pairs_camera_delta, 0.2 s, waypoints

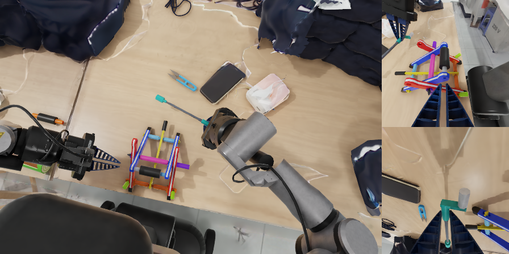R 50 -10 846, -21 -15 97, -48 88 3, 13. L -212 103 761, 84 28 47, -20 96 -22, 7. Camera 911, 0 -22 -98

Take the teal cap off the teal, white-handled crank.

R: position x=+0 y=+0 z=+1 rotation rx=-0.2 ry=+0.0 rz=+0.2 grip=-13 | L: position x=+28 y=-117 z=-4 rotation rx=+24.7 ry=+1.7 rz=+2.8 grip=-1
